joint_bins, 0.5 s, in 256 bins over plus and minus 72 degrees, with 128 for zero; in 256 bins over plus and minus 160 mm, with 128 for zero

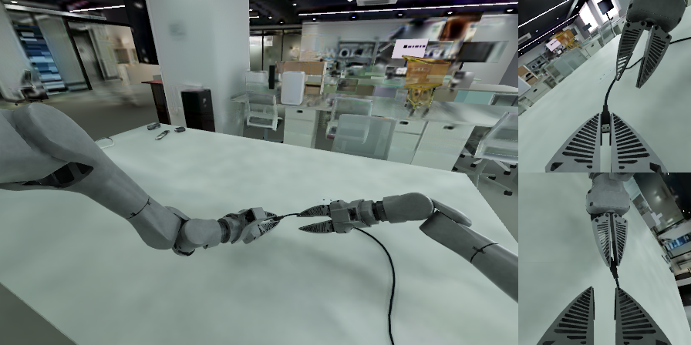R joints -30 -50 -24 -83 -6 29 52, 595 -131 87, 40 74 -54, 71 12 69, 35. L joints -50 26 158 -98 -64 -27 32, 615 -35 77, 62 -67 -41, -76 -39 -52, 15. Base. Camera 42 25 606, 87 0 -50, 0 -100 1

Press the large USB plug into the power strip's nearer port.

132 139 121 121 118 115 125 77 132 142 129 143 161 119 120 0 128 128 128
